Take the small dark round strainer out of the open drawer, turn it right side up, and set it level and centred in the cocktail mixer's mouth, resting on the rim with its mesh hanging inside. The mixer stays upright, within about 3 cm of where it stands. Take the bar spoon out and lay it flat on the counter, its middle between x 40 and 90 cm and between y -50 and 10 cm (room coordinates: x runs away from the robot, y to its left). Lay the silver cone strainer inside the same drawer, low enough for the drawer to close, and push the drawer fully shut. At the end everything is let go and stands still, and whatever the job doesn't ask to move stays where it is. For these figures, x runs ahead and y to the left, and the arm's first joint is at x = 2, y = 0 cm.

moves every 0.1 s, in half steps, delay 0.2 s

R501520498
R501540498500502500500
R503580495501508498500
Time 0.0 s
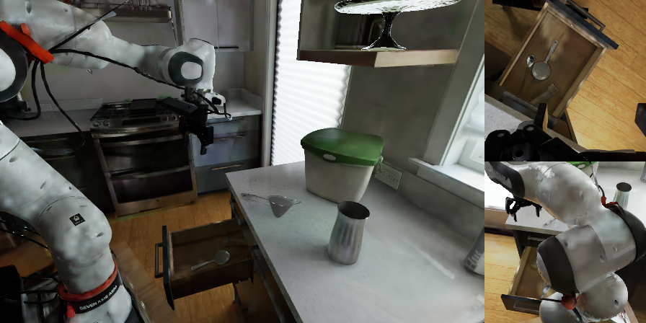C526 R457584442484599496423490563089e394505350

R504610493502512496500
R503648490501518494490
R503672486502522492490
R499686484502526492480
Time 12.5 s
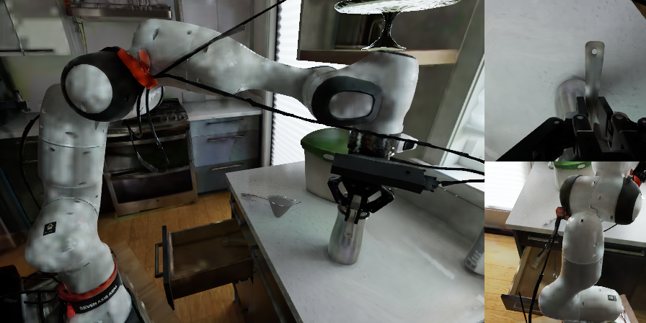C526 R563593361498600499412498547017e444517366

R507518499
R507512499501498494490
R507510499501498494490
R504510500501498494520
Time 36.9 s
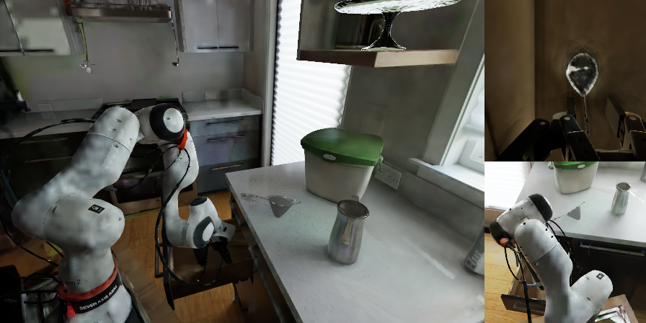C526 R485711433529596502461510592037e431553426

hold
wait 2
R500500500500500500463
R500502500500500500463
R500502500500500500466
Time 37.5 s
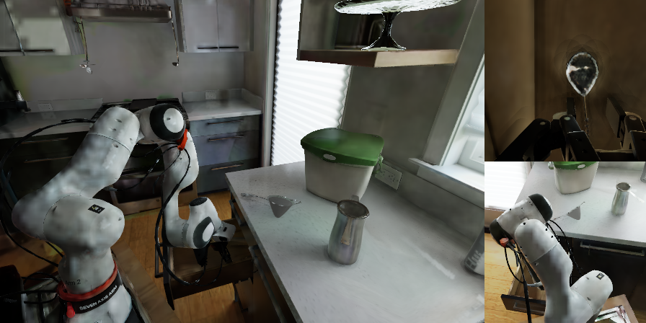C526 R485711433529596503461509592034e431553426

R498502499500500500477
R498502499500500500488
hold
hold
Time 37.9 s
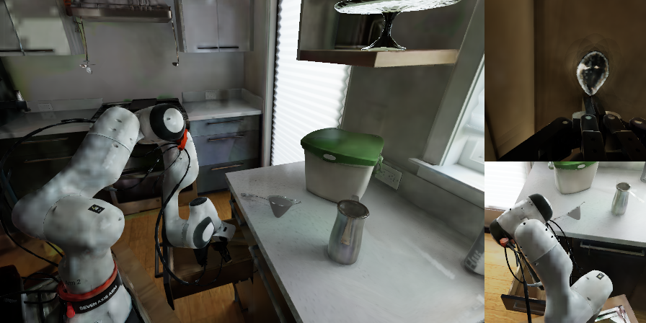C526 R485711433529596503461509592004e431553426

hold
R492500498500502500496
R484498496500506500496
R464496495500510500496
R446494494500514500496
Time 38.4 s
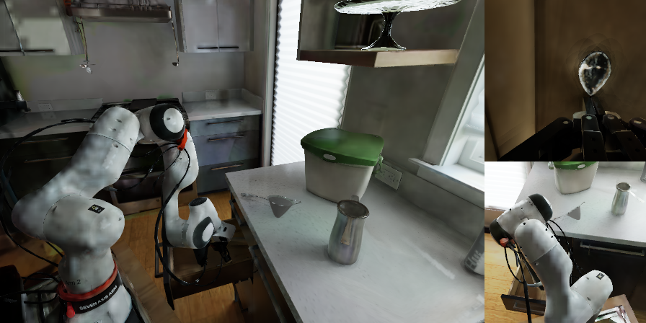C526 R484711432530595502462510592004e430553426

R425490492499516502496
R410486491499516502496
R407478492501512503496
R412470492501508503496
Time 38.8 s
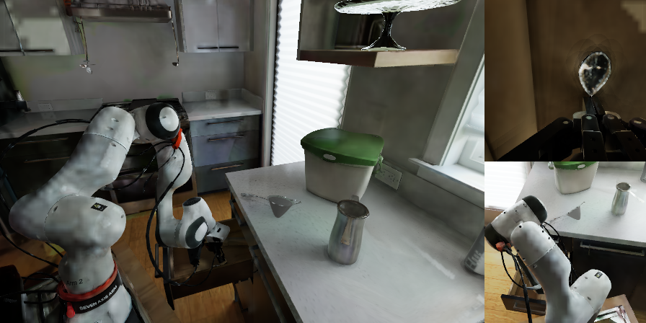C526 R477711431530595500469510594004e424553428

R430464495501506503496
R447462497
R468470501
R484476501
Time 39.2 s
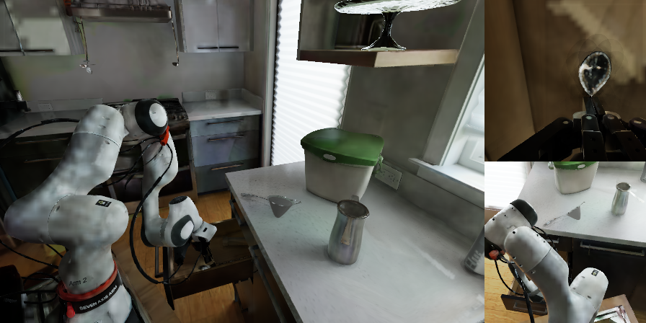C526 R465708430530595498471511595004e415550429

R493484501
R497488501
R498490504
R498490504
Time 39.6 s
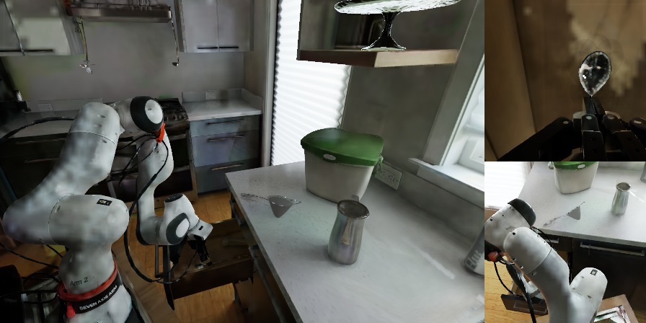C526 R464706429530595499471510595004e413548428

R498490504
R499492502
R498496499
hold
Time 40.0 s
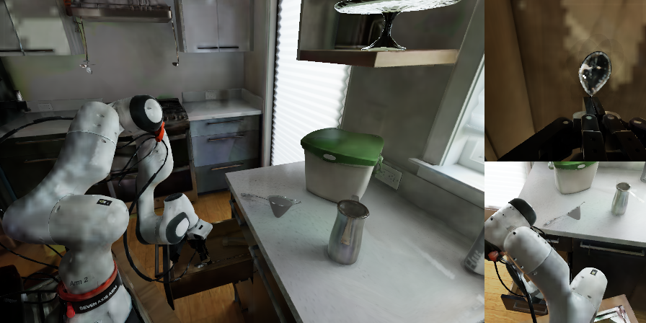C526 R463705430530595499472509596004e413547428

hold
hold
hold
hold
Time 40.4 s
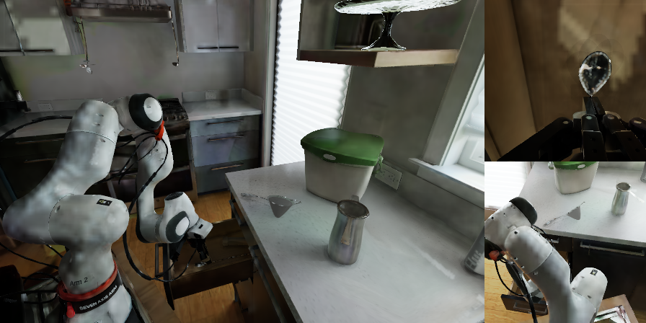C526 R463705430529596499473510596004e413546427

hold
R485490499499500502496
R468478497499504506496
R440452507492514519496
R414426518488526532496
R393390545484542543496
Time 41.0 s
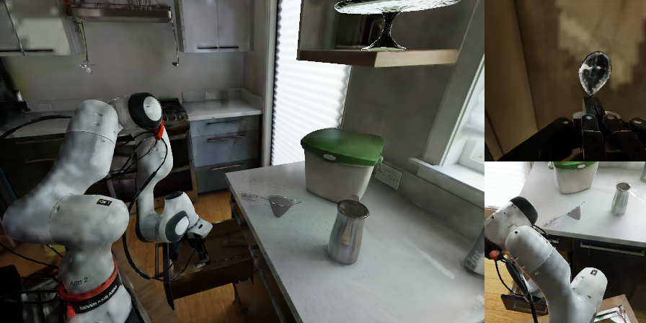C526 R461704429527596496475511596004e413541423

R380358565483554550496
R385336580483560536496
R393328586483562520496
R409330586479562493496
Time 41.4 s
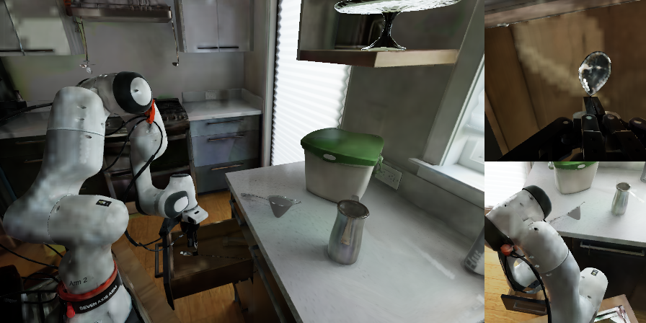C526 R445689435503598481494519598004e411525409

R419338584474562473496
R456342588470562450496
R490344596468562436496
R543352602472552433496
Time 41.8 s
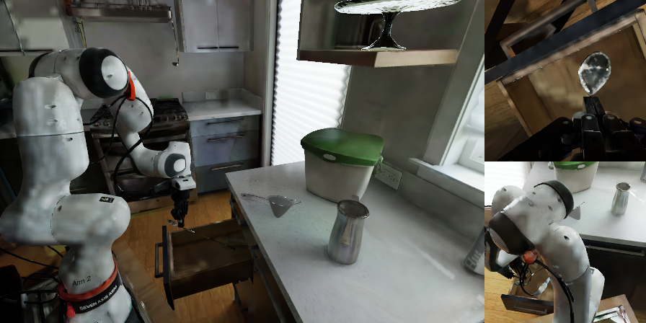C526 R431662447499595468526531592004e407513393

R585364608477542436496
R626388603486522450496
R652410601490506463496
R669434592495492479496
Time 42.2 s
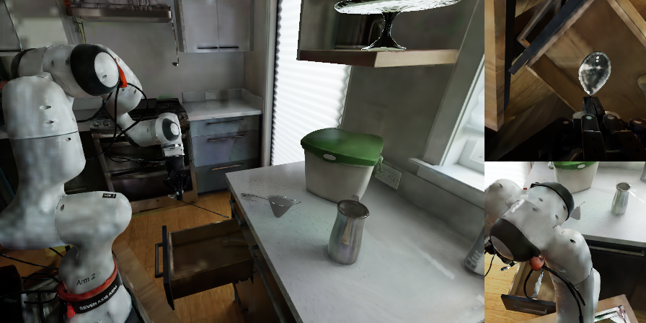C526 R438637459516588456553530579004e404512392

R677446585498482490496
R686460571504478497496
R691468563508480502496
R694482548515490501496
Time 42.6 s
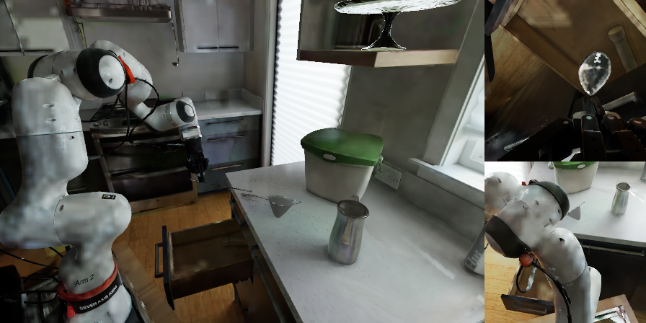C526 R463625468522587457552526581004e407515396

R694496544524500501496
R676520534527512501496
R661536529529520502496
R627552529523520499496
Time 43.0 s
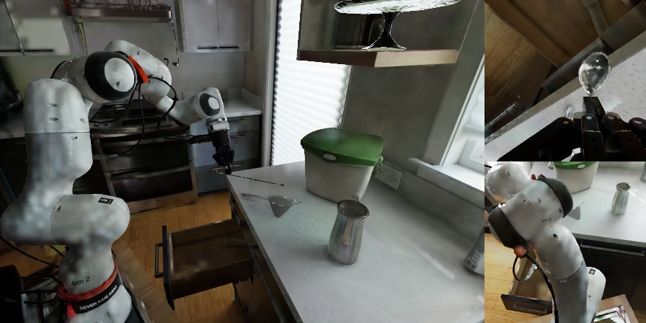C526 R491620469519592465553520582004e414517399

R600562530518516496496
R563566535512510495496
R538566540508504493496
R521558541506498494496
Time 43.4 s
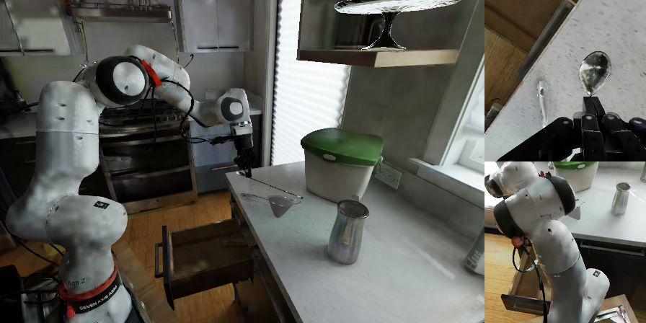C526 R508624466514595473563513577004e420520402

R515552540504498493496
R513544536503498495496
R511542535505498496496
R511536535505498496496
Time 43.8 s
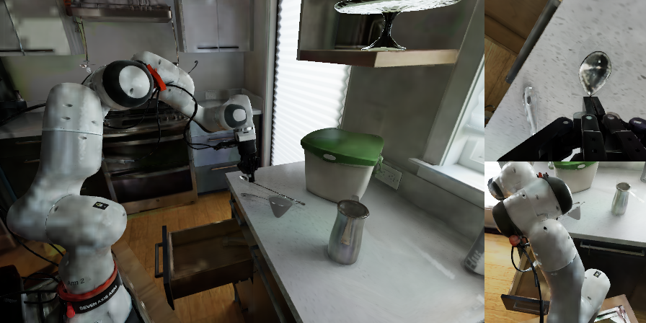C526 R509629467514595473563513576004e421523404

R512534533505496496496
R513530532503496495519
R513528532503496495519
R513526532503496495517
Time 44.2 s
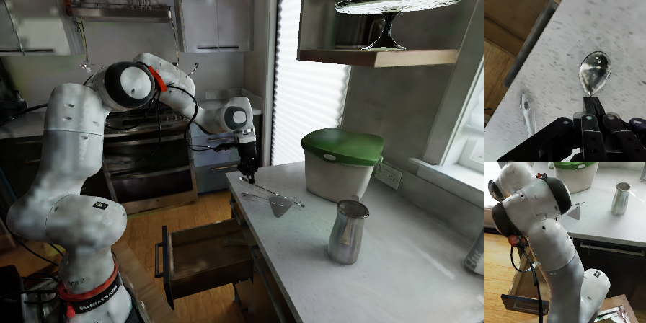C526 R509631468514595473563513576006e422523405

R513526532503496495507
R510524528503498495500
R505518521
R502510513
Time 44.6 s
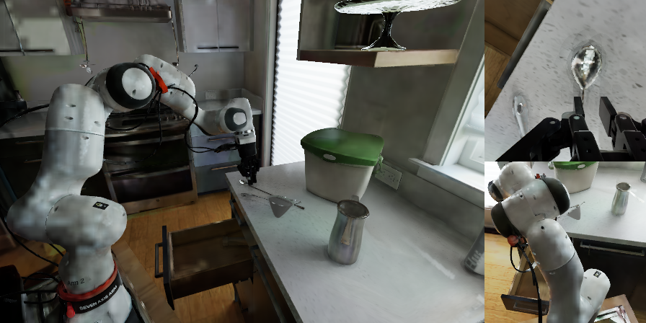C526 R510633470516595474563511577023e422524406

R500504504
R497504501
R496504498
R496504498
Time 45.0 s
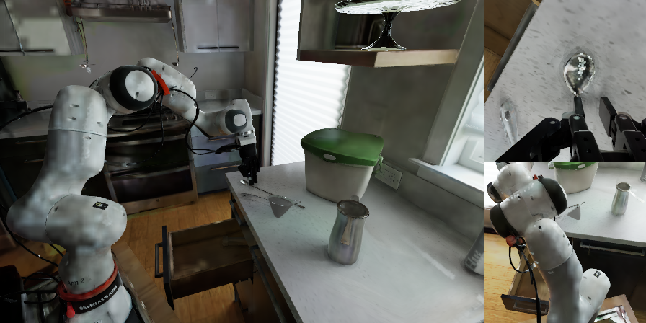C526 R511634472517595475562510578023e422526408

R496504498
R496504498
R496504498
R496504498
R496504498
R496504498
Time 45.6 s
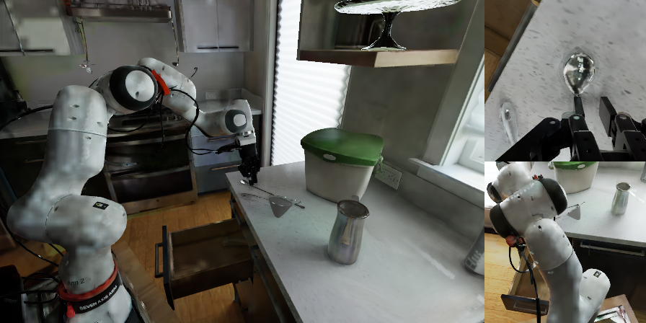C526 R511634472517595475563509577023e422526408

R496504498
R496504498
R497486496
R496470495
R499442481505498503500
R500412466509498505500
R504390428520498509500
R504378389528496510500
R502386356537496515500
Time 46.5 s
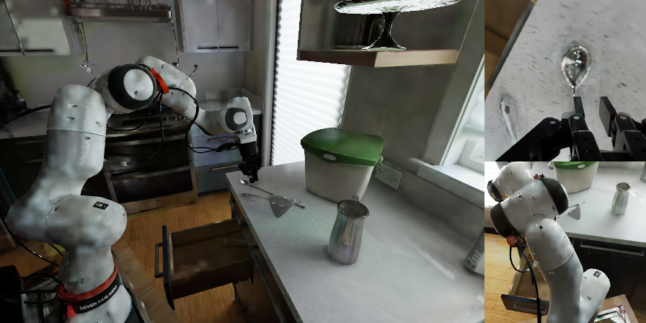C526 R512628471517596478564506577023e422522403

R497398340542494515500
R487420349542494515500
R479440364540494514500
R474474405531494510500
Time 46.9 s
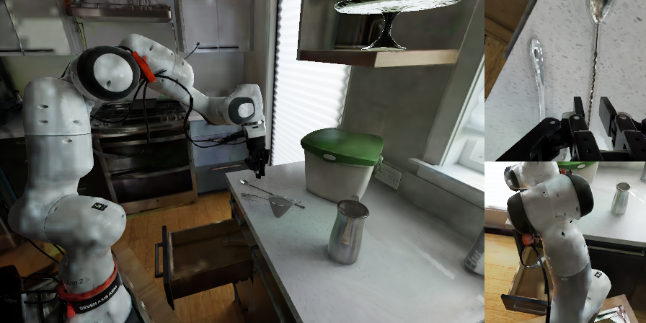C526 R518614451512599494565497576023e421512385

R475500437524492506500
R477512467516492504500
R481516485510492503500
R488506493505492503500
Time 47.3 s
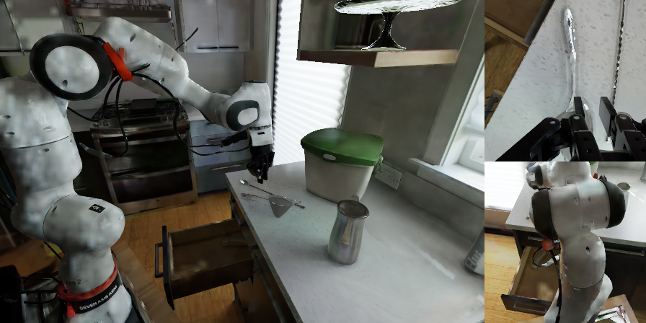C526 R517613439508599507565490575023e419507370

R492496494504494502500
R496488495503494499500
R498486495503494499500
R498488495503494499500
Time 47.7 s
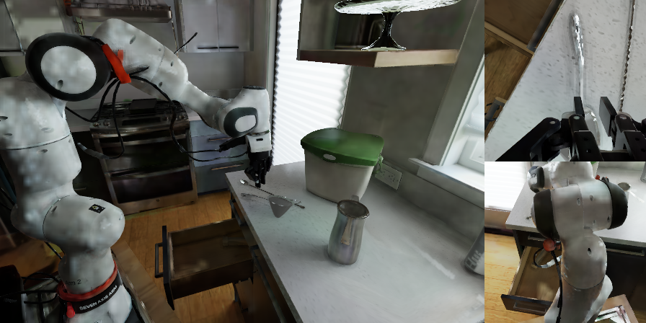C526 R515615439507599508565489575023e419507369

R497488494503494499500
R497488494
R497488494
R497492494
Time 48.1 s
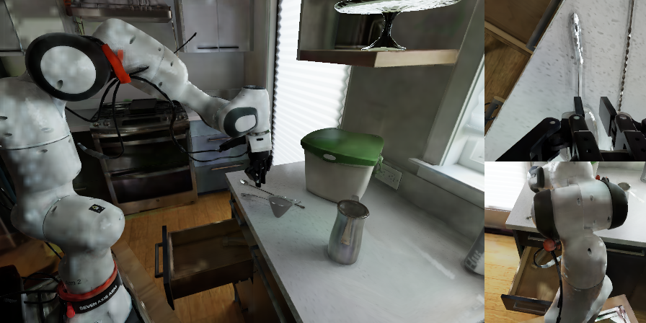C526 R516614439508599508564489576023e419507368

R497496494
R497500496
hold
hold
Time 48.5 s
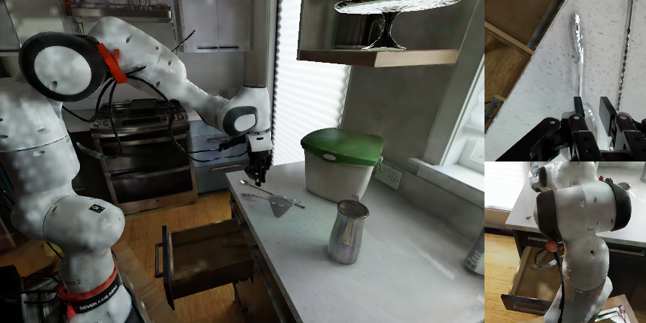C526 R515613438507599510563487576023e418507367

hold
hold
hold
hold
hold
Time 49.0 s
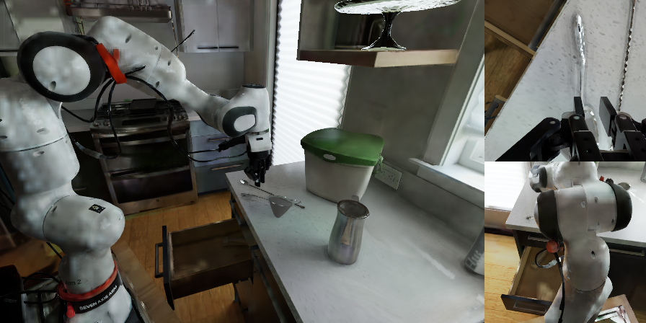C526 R515613438507599510563488577023e418507366

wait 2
R504518502498504499500
R505536503498506499500
R507558504498508499500
R506576506499508502500
R507580508501508503500
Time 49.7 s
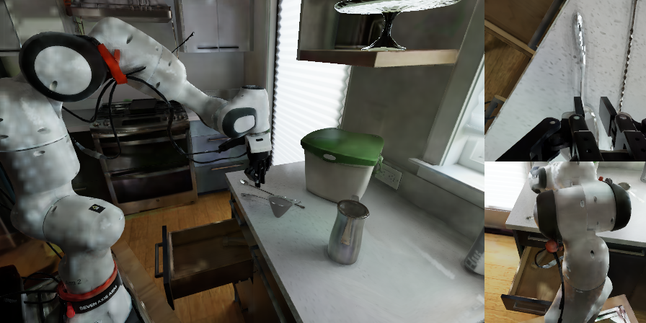C526 R515616438508599509563488577023e419507369

R509578509
R509564509
R507550508
R505532507
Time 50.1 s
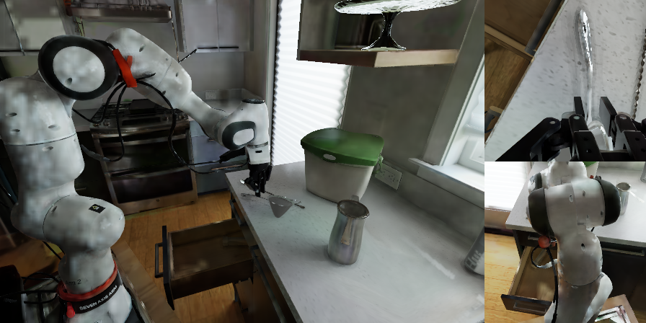C526 R516627438508599508566489574023e421509375

R503520506
R501512507
R501506507
R501506507504498502477
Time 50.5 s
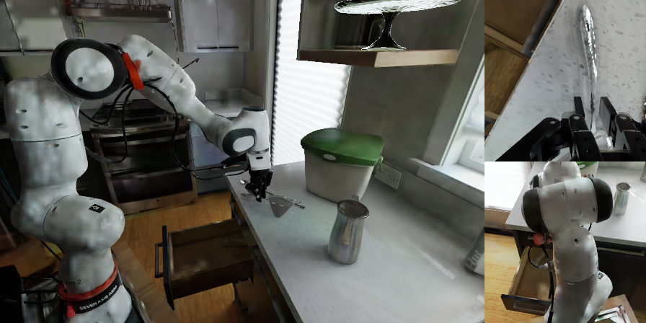C526 R516630438509599507566489574023e422510378

R501506507504498502477
R501506507504500502481
R500506504502500501492
R499506502500500500495
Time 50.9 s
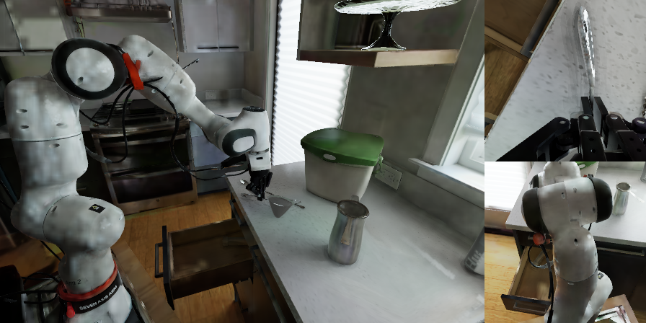C526 R516630439508599509566488574006e422510378

R500506500499500502495
R500506500499500502495
R499506497
R499506497
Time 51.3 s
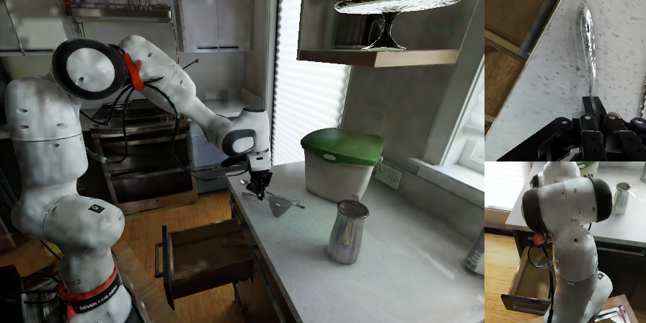C526 R517630439508599509566487574006e422510378

R499506497
R499506497
R499506497
R499506497
R499506497
R499506497
R499506497
R499506497
R499506497
R499506497
R493486496497496501495
R488468496499494502495
R456448493499478502495
R424426489500462504495
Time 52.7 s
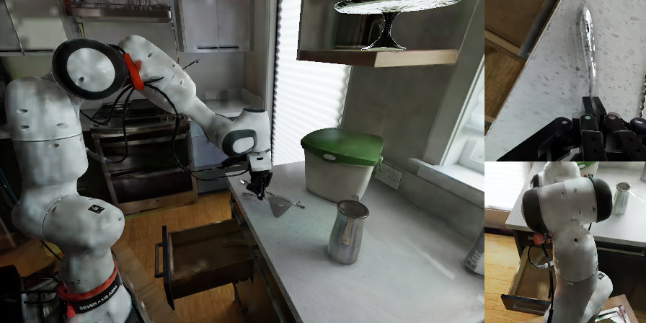C526 R517630440508599510565487575006e421509377

R373420483505440507495
R331422476509422509495
R303442470510410512495
R288460469511402513495
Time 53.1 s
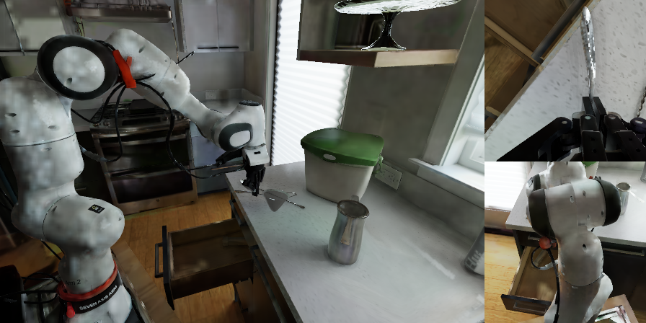C526 R506624440504599510545489589006e418507368

R285486470511396513495
R291506471510394512495
R308542473508394511495
R324570477508394511495
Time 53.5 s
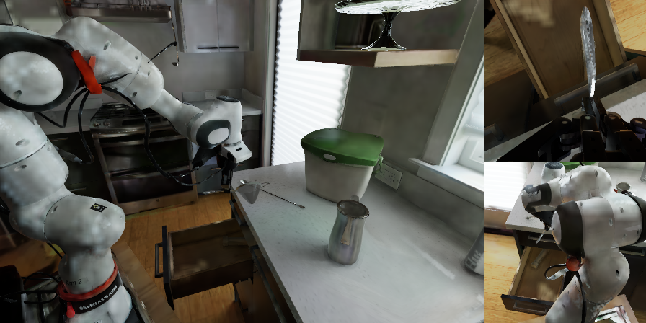C526 R477623438491599513497487599006e413506350

R363608482504404509495
R398636487505414507495
R438658492504432502495
R468674492502446496495
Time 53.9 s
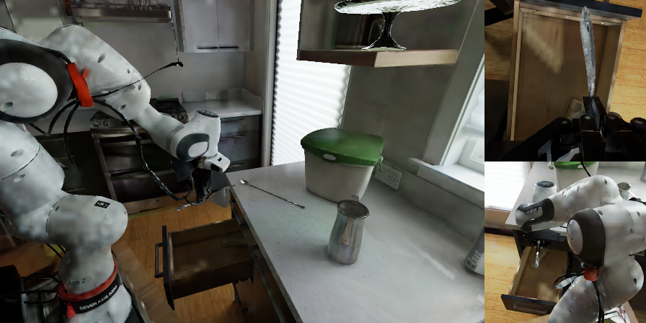C526 R454636435480598508450483585006e414506349

R495676493499460488495
R514674491498468483495
R528678490497474476495
R534686491498478474495e465604758
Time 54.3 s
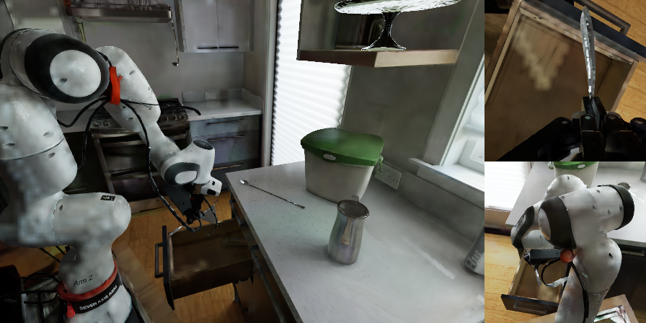C526 R446660434476597508433478571006e415508371

R535686494500480475495e496626733
R531686494500484479495e528640705
R528662494499488486495e542630660
R528634503501492489495
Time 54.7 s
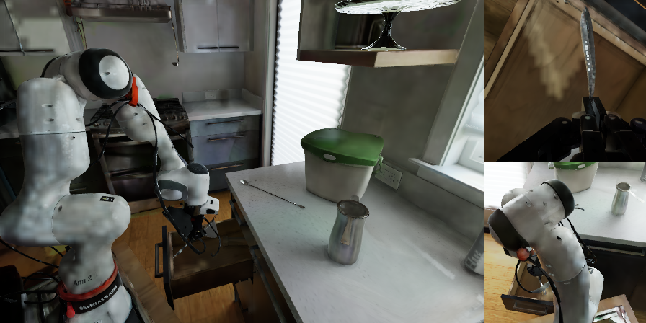C526 R448683431486599507426485565006e411519401

R530590516502494492495
R530556525504496493495
R526530527504498493495
R521518525504498493495
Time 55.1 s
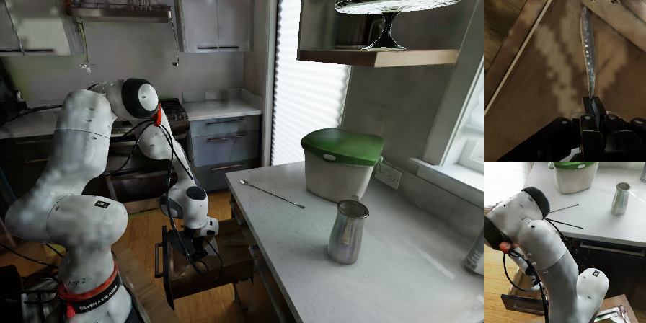C526 R449702428487599505423487563006e416534418

R517510523504498493495
R517508518503498495495
R518504517
R517500516
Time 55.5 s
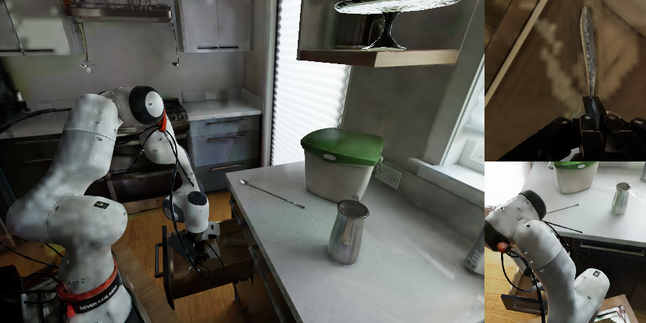C526 R449706429488599506423487563006e417538422

R515498515502500496519
R514498512502500496519
R514498512502500496518
R513494514502500496508
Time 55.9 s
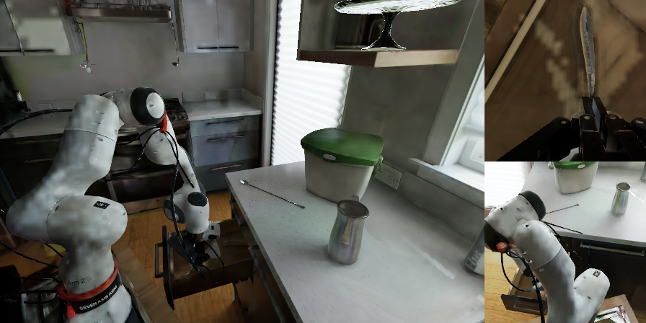C526 R450707430489599506423487563017e417539422

R515492515
R513490514
R510492507
R505492503
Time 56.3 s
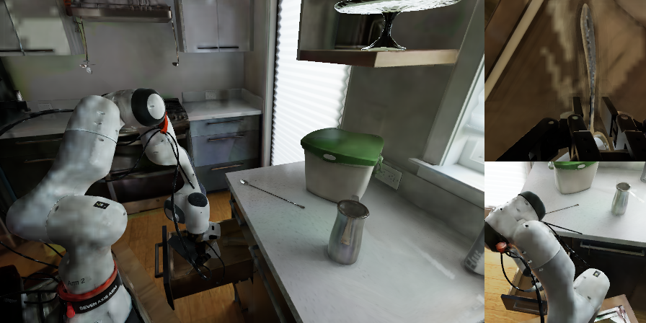C526 R451707431489599507423487563025e417540423

R502494501
R500494500
R500494500
R500494500
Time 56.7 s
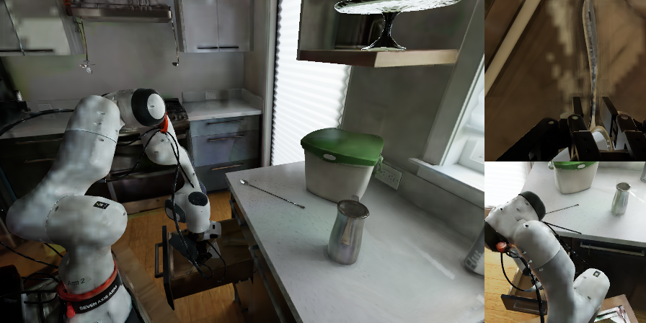C526 R452707432490599507423488563025e417540422

R500494500
R498494499
R498496499
R497498496
R498498495
R498498495
R497498496
hold
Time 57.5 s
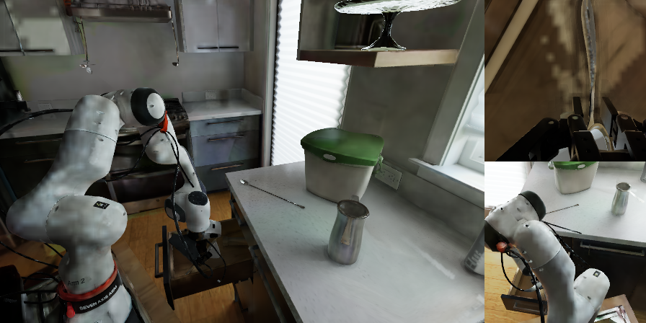C526 R451706432490599507423488563025e417539422

hold
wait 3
R501490498
R503478499
R504456497
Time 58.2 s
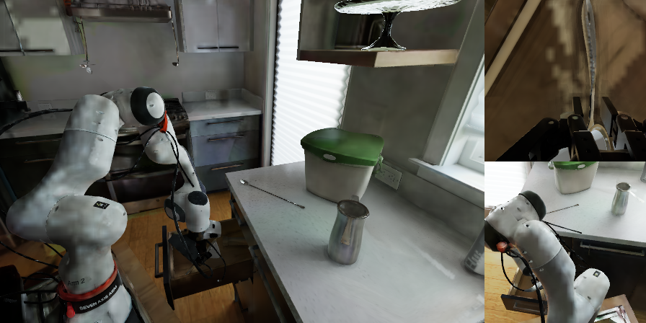C526 R451706431490599507422488562025e417538421

R504438497
R488418501501506498500
R473406504500508496500
R430396513498516492500
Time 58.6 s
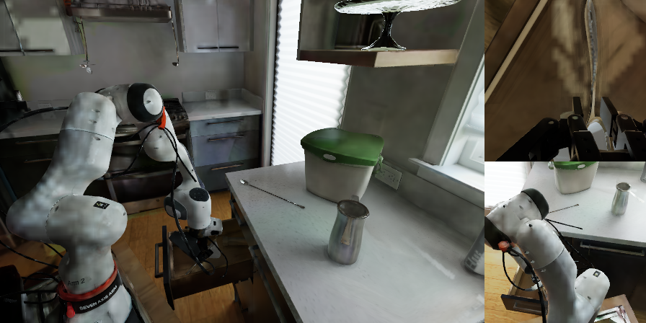C526 R453700431490599507422488562025e416533417

R392390520498522487500
R363400525497528485494
R346410525495530484494
R351430521495528484491
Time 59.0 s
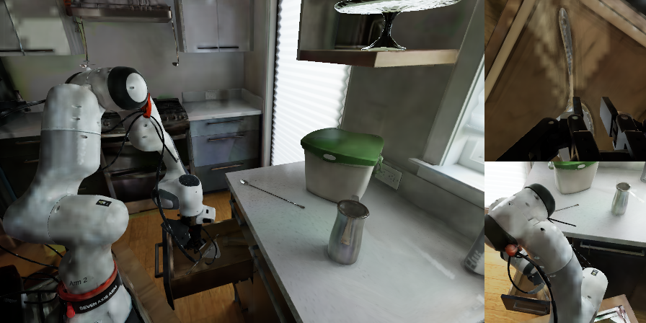C526 R443686434496600506428493569024e408522407

R365444517495530484500e404456416
R373458517495532484491e395470424
R373466519495534484495e382482428
R359484541492544477487e333512443
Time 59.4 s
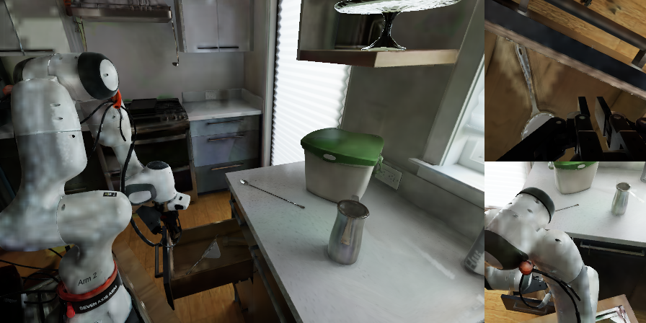C526 R425678437504600503435500576014e394515396

R342500559487554473490e293546451
R372536584485560469493e278590496
R415568609481562463500e273634540
R469588606486548463500e305648569
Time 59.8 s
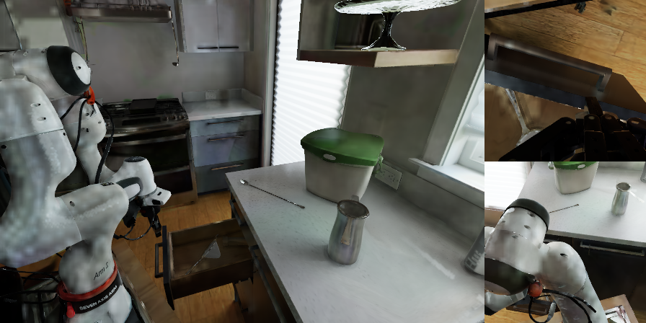C526 R405676440507600496451507587000e378517391

R515600587488532467500
R533596554493518476500
R526586532493512487500
R511560522496508495500
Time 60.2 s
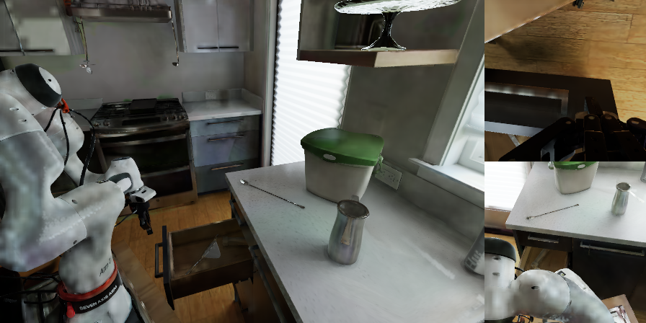C526 R400686451520597489469517594000e359529396

R500538518498506499500
R492522516
R488516514
R487514511
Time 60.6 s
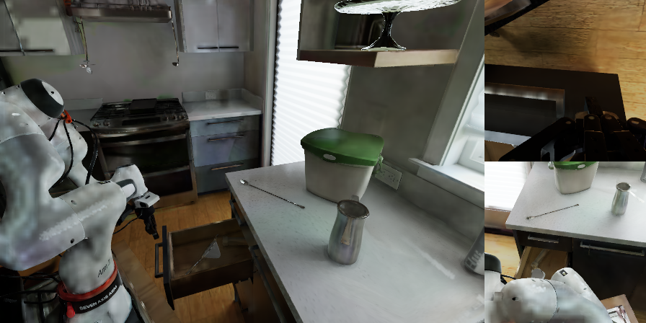C526 R403692452524596487472519594000e354537401

R490514511
R494514508
R497512505
R501508503
